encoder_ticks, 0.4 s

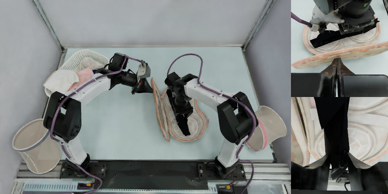R joints 33 103 73 -60 2 17, 241 -144 68, 3 -3 -100, 28 -96 4, 32. L joints -26 102 75 -20 60 42, 325 4 180, -6 -93 -37, -100 6 2, 0. Camera -174 1 963, 51 3 -86, 2 -100 -2
2425,3224,2883,1366,2076,2241,32,1753,3208,2900,1820,2733,2521,0

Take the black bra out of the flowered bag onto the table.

2425,3209,2908,1332,2076,2242,0,1753,3208,2900,1820,2733,2521,0
